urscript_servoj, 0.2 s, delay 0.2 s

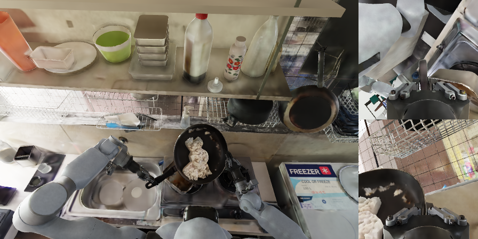R joints -60 16 4 130 75 24 17, 518 -195 345, 93 32 17, 36 -88 -30, 9. L joints 74 43 -27 -106 81 -30 -79, 303 178 345, -25 -75 -62, 69 31 -65, 21. Camera -84 54 1257, 67 2 -74, 5 -100 1
servoj([-1.0534, 0.2875, 0.0713, 2.2635, 1.3076, 0.4127, 0.2934]) # right
rq_move(230) # right
servoj([1.2953, 0.7530, -0.4763, -1.8429, 1.4194, -0.5162, -1.3768]) # left
rq_move(196) # left

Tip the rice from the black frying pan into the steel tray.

servoj([-0.9624, 0.5293, -0.0440, 2.2251, 1.0404, 0.4123, 0.3186]) # right
rq_move(255) # right
servoj([1.0540, 0.7099, -0.2692, -1.8946, 1.5141, -0.4189, -1.3427]) # left
rq_move(255) # left
